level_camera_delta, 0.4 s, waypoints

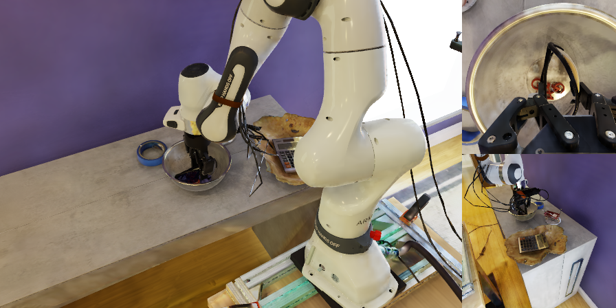R -89 989 985, -1 100 -1, 51 0 -86, 51. Camera 1032, 0 68 73, 100 0 0

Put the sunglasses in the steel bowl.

R499506502501500499460
